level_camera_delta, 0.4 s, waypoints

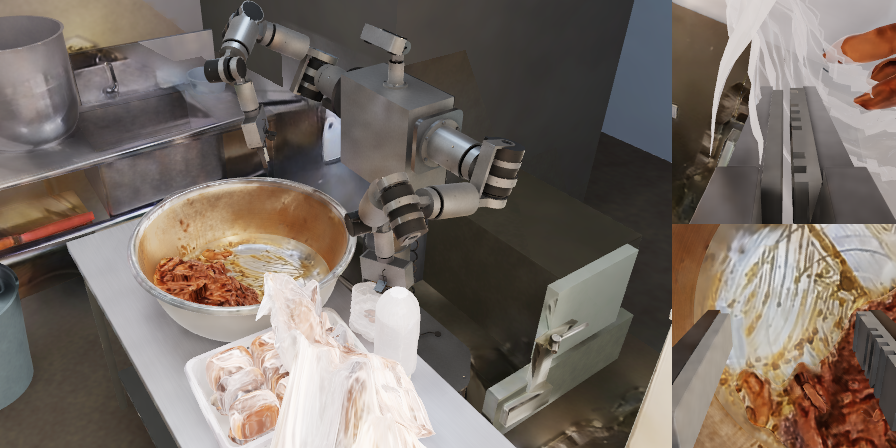R -212 955 1736, 21 98 -7, -4 -6 -100, 37. L 155 1248 1425, 12 99 -7, -81 14 57, 3. Camera 1354, 0 56 83, 100 0 0

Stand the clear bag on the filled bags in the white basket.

R500500500500500500501 L505469509500500500497
